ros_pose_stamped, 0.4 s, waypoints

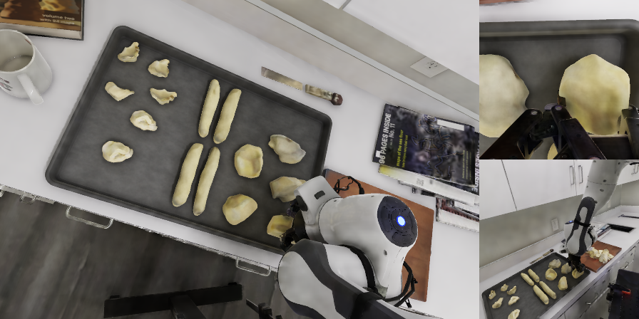R 426 -138 36, -1 1 -100, -93 38 2, 44. Camera 449 200 724, 19 -32 -93, -7 -95 32
pose: {position: {x: 0.4257, y: -0.1376, z: 0.0365}, orientation: {x: 0.558, y: -0.830, z: -0.010, w: 0.002}}
gripper: {position: 0.0437}

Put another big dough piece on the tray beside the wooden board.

pose: {position: {x: 0.4279, y: -0.1358, z: 0.0286}, orientation: {x: 0.554, y: -0.832, z: -0.001, w: 0.001}}
gripper: {position: 0.0037}
